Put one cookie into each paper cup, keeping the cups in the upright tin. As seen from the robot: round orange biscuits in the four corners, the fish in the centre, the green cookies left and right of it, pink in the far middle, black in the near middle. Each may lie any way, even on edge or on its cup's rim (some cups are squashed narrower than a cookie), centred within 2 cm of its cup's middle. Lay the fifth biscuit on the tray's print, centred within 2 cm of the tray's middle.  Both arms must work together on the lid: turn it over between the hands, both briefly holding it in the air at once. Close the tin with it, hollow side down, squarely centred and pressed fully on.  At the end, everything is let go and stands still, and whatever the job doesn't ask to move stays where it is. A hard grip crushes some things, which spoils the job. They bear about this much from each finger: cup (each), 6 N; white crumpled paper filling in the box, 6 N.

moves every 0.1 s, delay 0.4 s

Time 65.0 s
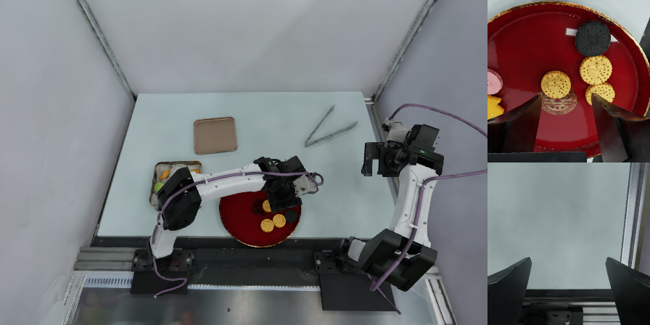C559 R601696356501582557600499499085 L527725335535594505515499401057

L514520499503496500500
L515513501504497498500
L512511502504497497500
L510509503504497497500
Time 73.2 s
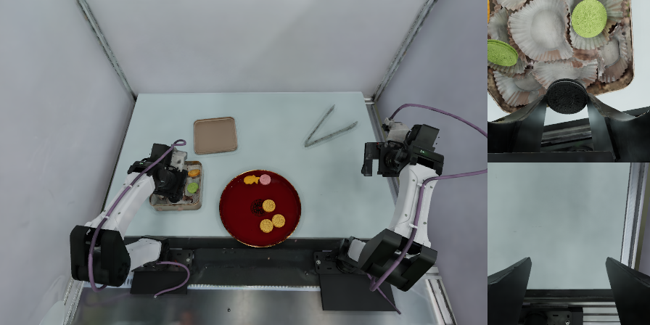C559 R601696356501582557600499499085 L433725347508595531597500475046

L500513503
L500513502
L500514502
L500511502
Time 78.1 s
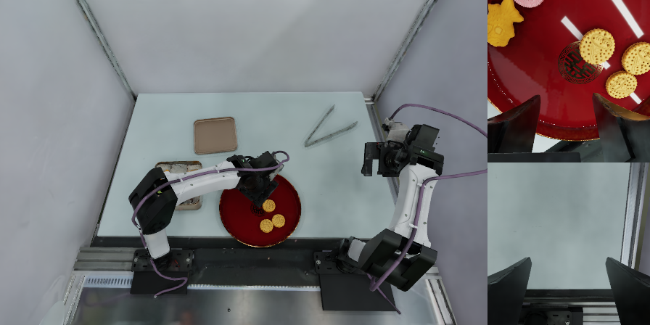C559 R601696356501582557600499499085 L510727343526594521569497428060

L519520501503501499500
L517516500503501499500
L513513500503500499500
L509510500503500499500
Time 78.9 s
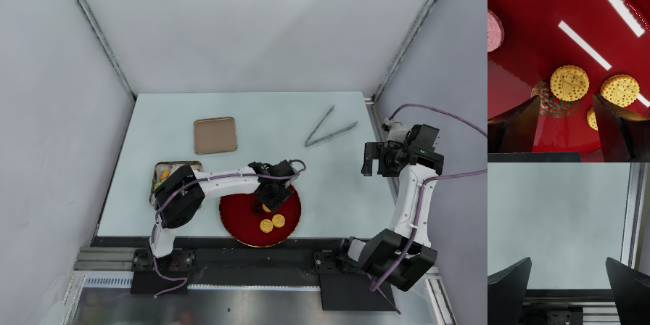C559 R601696356501582557600499499085 L518737342527594520566497425060

L502511498
L502507498
L502504498
L502502498
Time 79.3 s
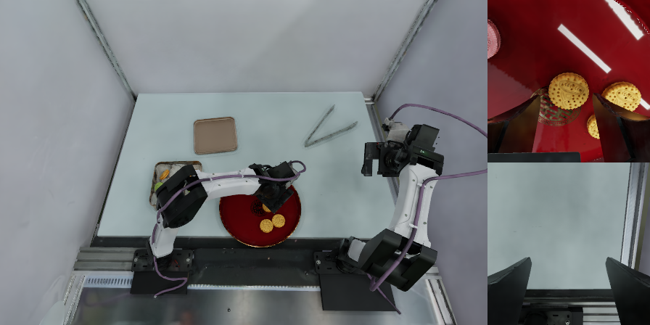C559 R601696356501582557600499499085 L518739342527594521566497425060

L501501497
L500502497
L500502497
hold
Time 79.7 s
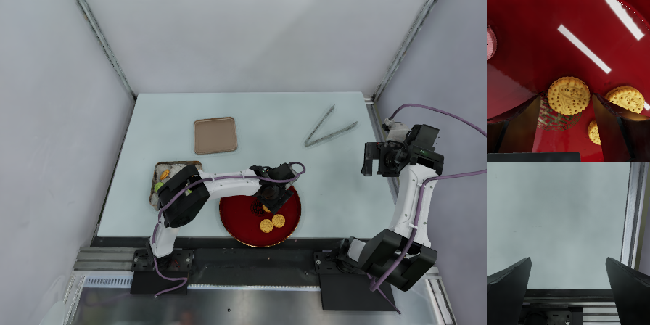C559 R601696356501582557600499499085 L519740343528594521566497425060

hold
L499500502
hold
hold
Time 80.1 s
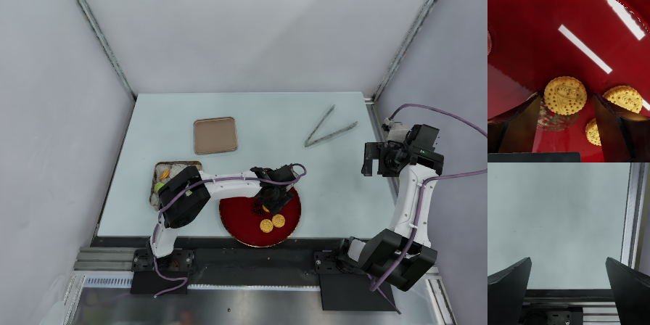C559 R601696356501582557600499499085 L519741341527594522566498425060

hold
hold
L500500500500501500475
L500500500500501500475
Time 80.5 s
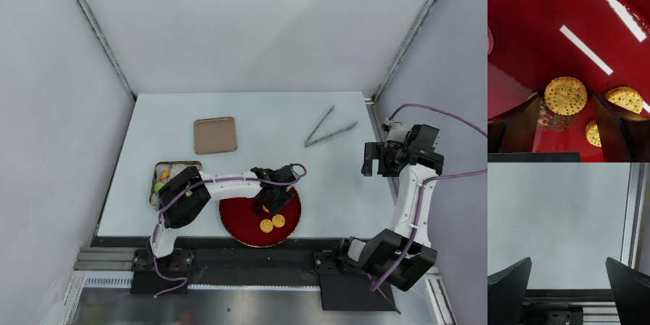C559 R601696356501582557600499499085 L519741342527594523567499425060

L500500500500501500482
L500500500500501500490
L500500500500501500490
L500500500500500500490
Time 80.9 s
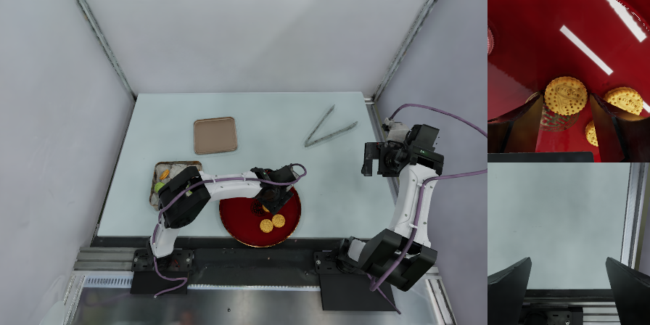C559 R601696356501582557600499499085 L519741342527594523567499425047

L498477501499501500490
L495455503499502500490
L478442504498506499490
L464434505497509496490
L450444506497510495490
L445460504496511496490
L446480498495513499490
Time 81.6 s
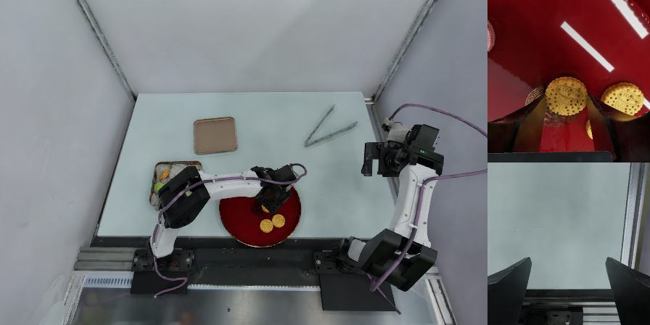C559 R601696356501582557600499499085 L518737342524594522566500424047

L464492493494512500490
L466492494494512499490
L466487496495513496490
L457484497495513495490
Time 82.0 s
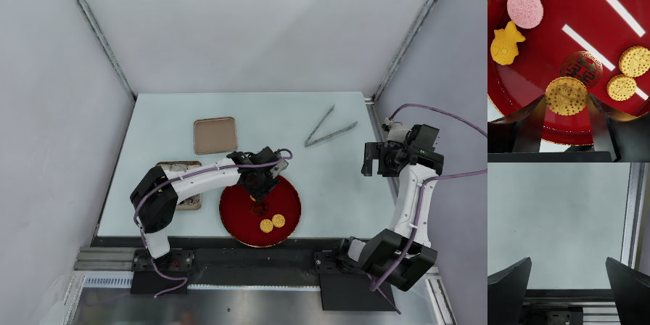C559 R601696356501582557600499499085 L503723346530593520561497421047

L467483497497511495490
L468484496497512495490
L467487494496514495490
L458489493494515496490
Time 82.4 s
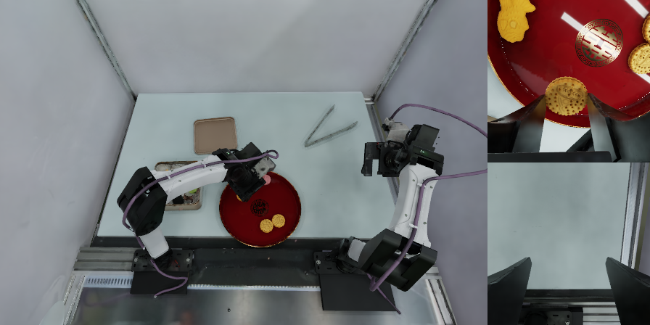C559 R601696356501582557600499499085 L491724346530595512555494417047

L466488494495511496490
L468487493495512496490
L468487491495513495490
L459488491494514495490
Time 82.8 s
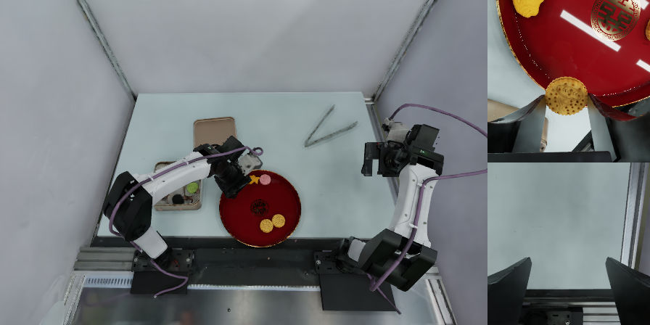C559 R601696356501582557600499499085 L478721349533594508548491413047

L467489492495511495490
L468489490495512495490
L469490488495513495490
L461490489494513494490
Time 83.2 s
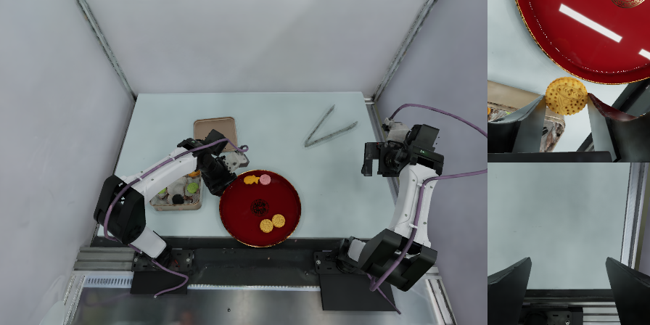C559 R601696356501582557600499499085 L469720350534594504543488410047

L470490490495509494490
L478501490496509494490
L488509489497509494490
L489515490497508494490
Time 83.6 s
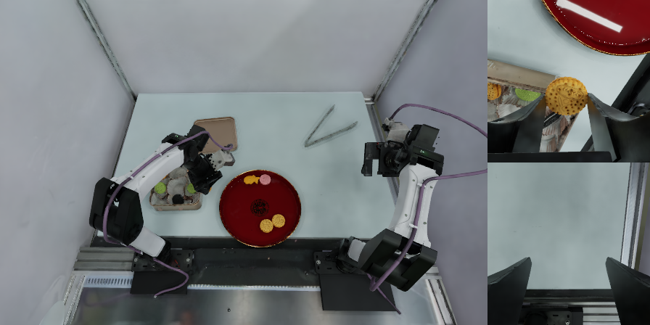C559 R601696356501582557600499499085 L457719351534594498536485408047

L489516493497506494490
L495511498499505494490
L501510498499504494490
L505510497499503494490
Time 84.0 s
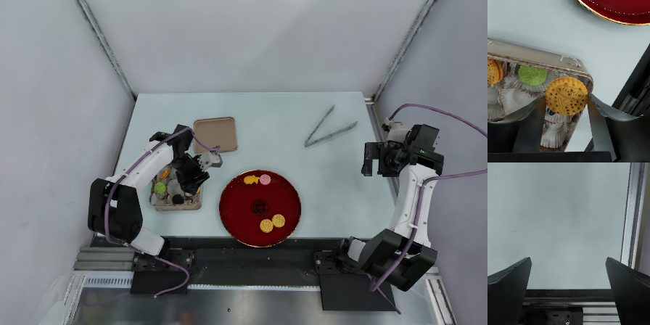C559 R601696356501582557600499499085 L447723349534594493531482407047

L506509496498502494490
L506508496498501494490
L506507497498501494490
L506507496498501495490
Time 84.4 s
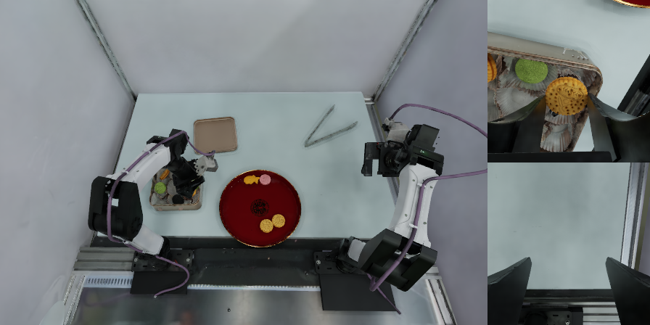C559 R601696356501582557600499499085 L445727350534594493528483406047

L506507496498501495490
L506505496498500495490
L506502496498500495490
L506499496498500495490
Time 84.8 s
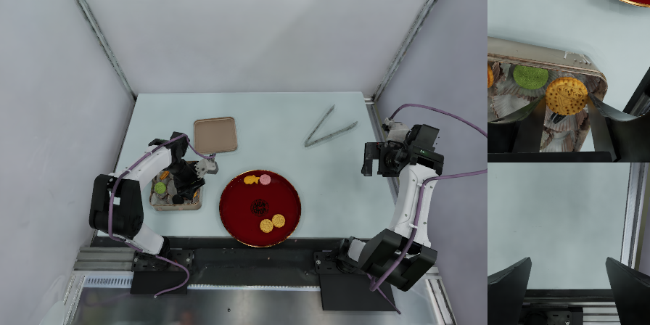C559 R601696356501582557600499499085 L446730350535594493527483405047

L505498495497501495490
L505498494497501495490
L504498494497501496490
L503498495497500497490
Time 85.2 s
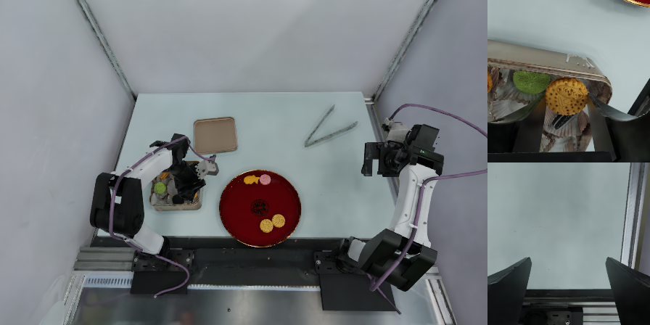C559 R601696356501582557600499499085 L446732350535593494527483405047

L502498496
L501499497
L500499498
hold
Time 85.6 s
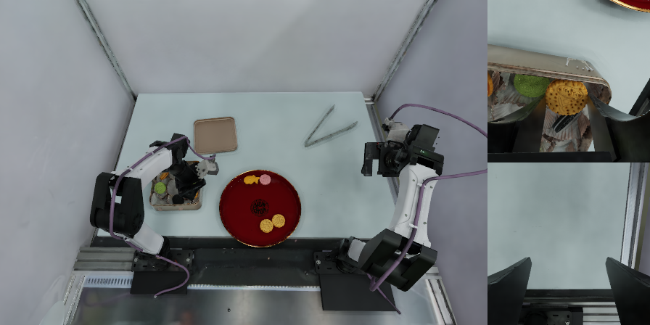C559 R601696356501582557600499499085 L447732350538592493526482405047

hold
hold
L499499502
L499499502
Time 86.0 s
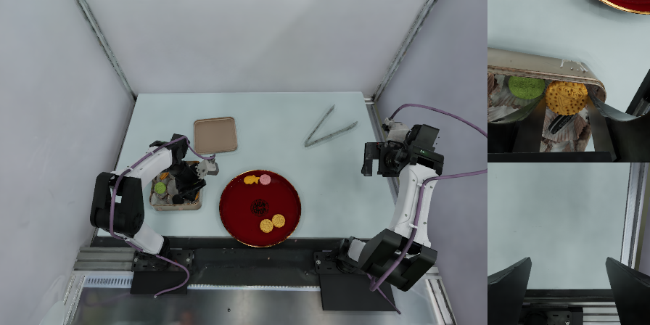C559 R601696356501582557600499499085 L447732349539592491526479406047

L500499502
L500499502
L500499502
L500499502
L500499502
L500499502
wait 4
L499499501501500500515
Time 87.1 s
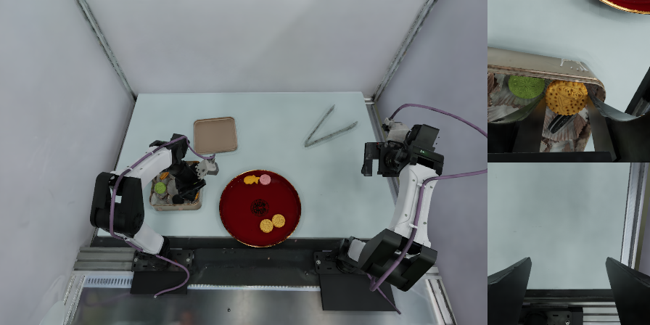C559 R601696356501582557600499499085 L447731349539592491526480406047

L499498502501500500515
L504477500501500500513
L509455498
L522455491502497501500
L533465482502495501500
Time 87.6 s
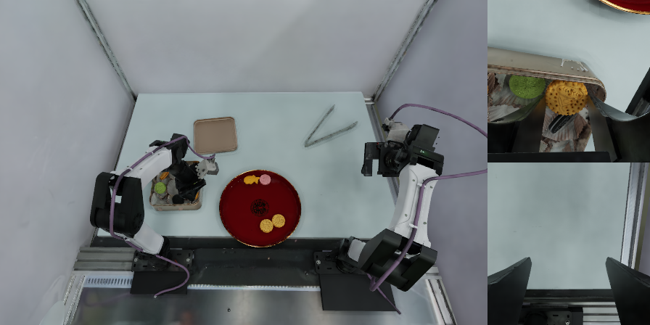C559 R601696356501582557600499499085 L447731349539592491526480406059

L539482471499493502500
L539495473498490503500
L537503477499487504500
L538508481502485504500
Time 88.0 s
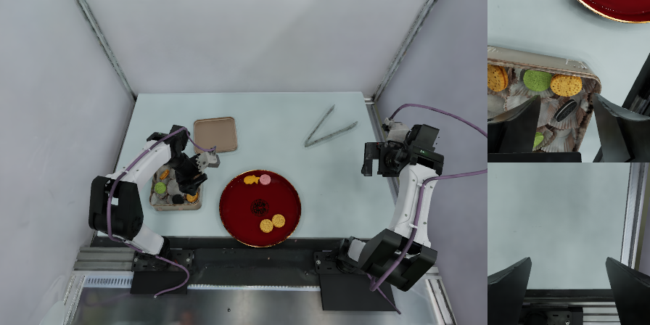C559 R601696356501582557600499499085 L455719349540591495525484404060

L526507489503487503500
L528506493505486502500
L531505494506485502500
L539507490507485502500
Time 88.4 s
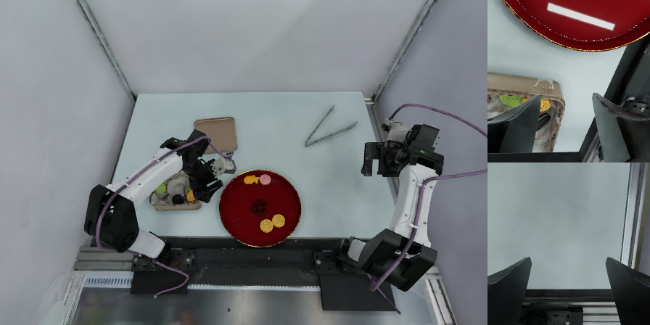C559 R601696356501582557600499499085 L467719340537593494529482406060

L531506492506488501500
L530507494505486501500
L531509495505485501500
L539511492506485502500
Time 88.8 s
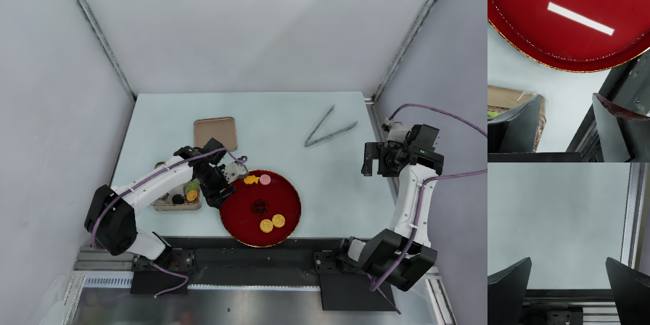C559 R601696356501582557600499499085 L476719337535594499536486408060

L533508494505489501500
L535504498507487500500
L539501500508486499500
L547501497509485499500
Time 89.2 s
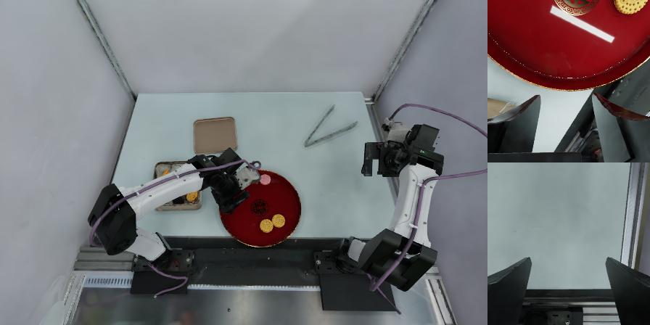C559 R601696356501582557600499499085 L485721332533594504543489411060

L539502497507489498500
L537504497507488498500
L537504498507487498500
L546505496508487498500
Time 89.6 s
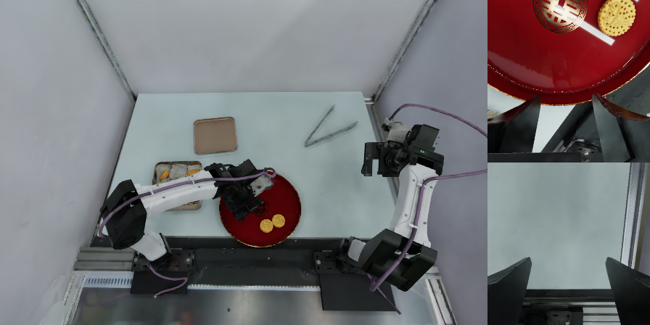C559 R601696356501582557600499499085 L495723328529595508550492414060

L544515494507489497500
L534522497507490497500
L523525503506490497500
L519522505506491497500
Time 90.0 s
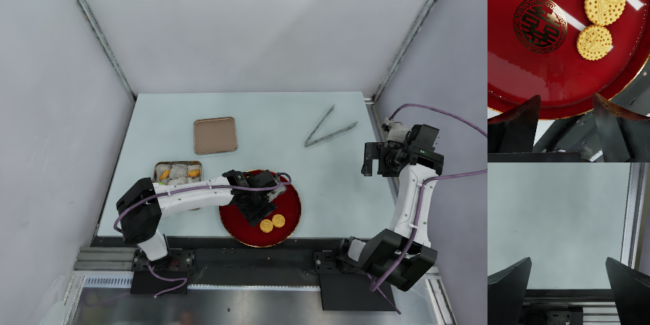C559 R601696356501582557600499499085 L505725324527595513556496417060

L516519505506493497500
L512517504506495497500
L509516504505496497500
L505515504505497498500
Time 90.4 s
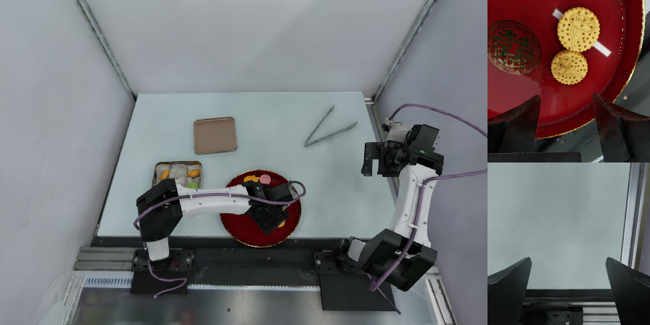C559 R601696356501582557600499499085 L513732322526595516560497420060

L503515504504497498500
L502515504504497499500
L502515504504497499500
L502515504504497499500
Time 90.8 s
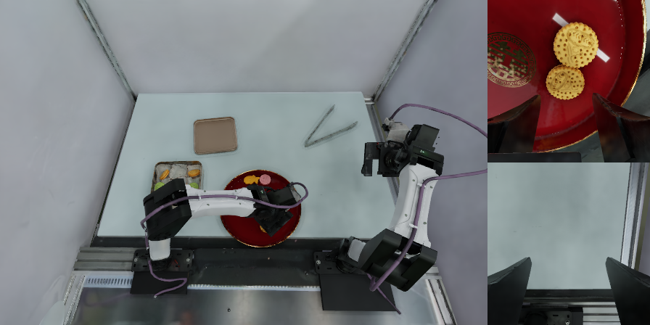C559 R601696356501582557600499499085 L515736322527595518562497421060

L502512504504497499500
L501509504504497499500
L502506504504498499500
L501505504504498499500
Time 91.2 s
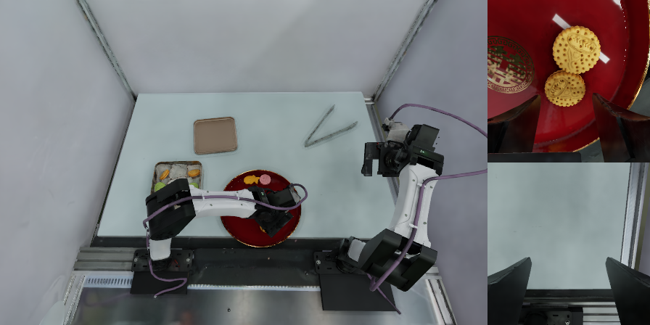C559 R601696356501582557600499499085 L516739322527595518562498422060

L500505503504498499500
L500505503504498499500
L500505502503498499500
L502502502503498499500
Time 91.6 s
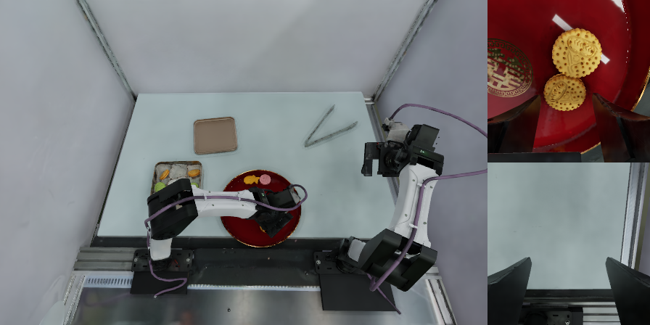C559 R601696356501582557600499499085 L516740322527595518562497422060

L502500502
hold
hold
hold
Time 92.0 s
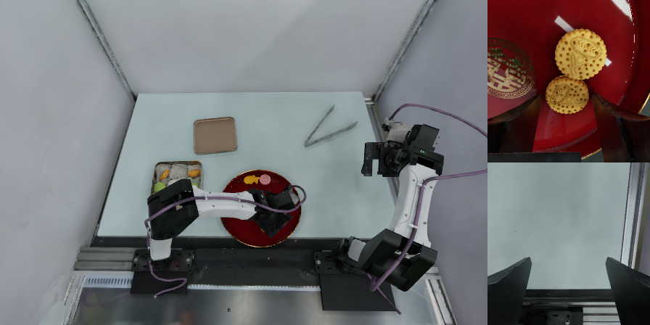C559 R601696356501582557600499499085 L516741323527594522563499423060

hold
hold
L499500499499501501476
L499500499499501500476
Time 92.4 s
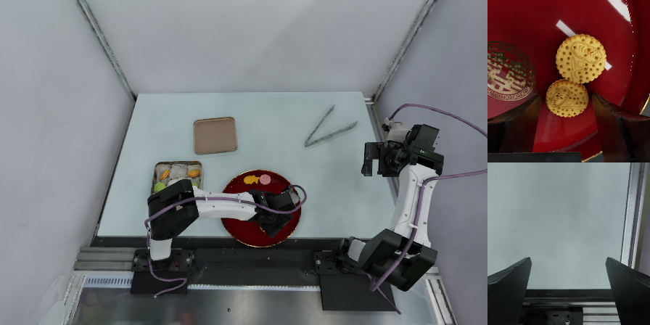C559 R601696356501582557600499499085 L516741323527593523564500423060

L499500499499501500482
L499500499499501501490
L500499499499501500490
L500499499499500500490
L498478501500499501490
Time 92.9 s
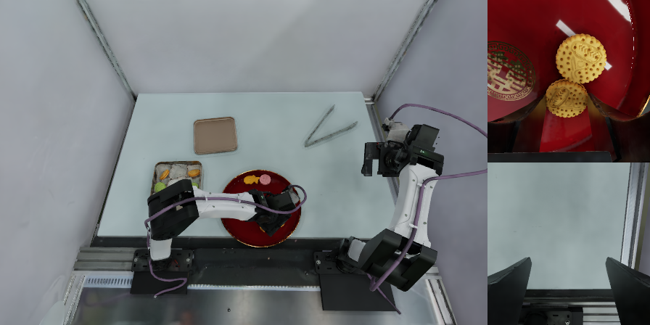C559 R601696356501582557600499499085 L516741323527593523564500423047

L496456502500497501490
L481444507500495501490
L469437511502492499490
L455450513502491500490
L447468516502489502490
L445488515502489505490
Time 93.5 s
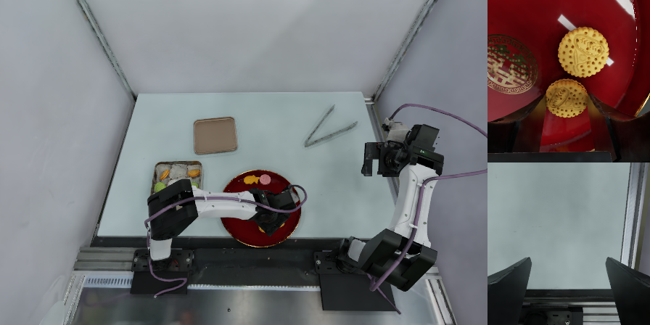C559 R601696356501582557600499499085 L515736323524595522564501423047

L444498513501490507490
L447496513502490505490
L451492515503490503490
L450490516504490503490
